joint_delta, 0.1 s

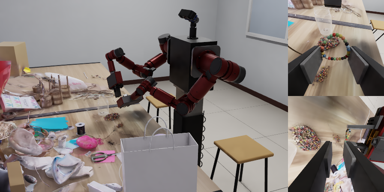R joints 160 -110 79 52 36 -111 28, 466 -149 177, -7 50 -86, -20 84 51, 19. L joints -113 -116 136 -76 -25 63 29, 446 -76 128, 16 -78 -60, -98 -21 2, 45. Camera 938 1681 857, -32 -88 -34, -94 34 0

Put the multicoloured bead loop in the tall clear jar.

R483488525516513501531501 L479505509527458464528489
